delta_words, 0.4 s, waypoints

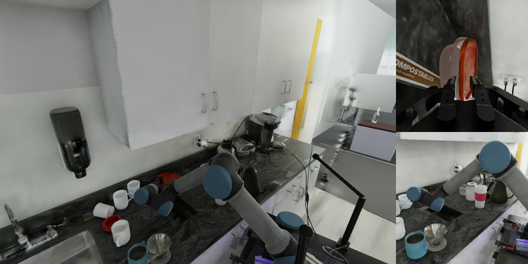R -229 773 1031, 19 42 89, 8 -91 41, 24. Camera 852, 0 37 93, 100 0 0

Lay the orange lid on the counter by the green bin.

R right 4 up 11 away 24 tipaway 0 close 1
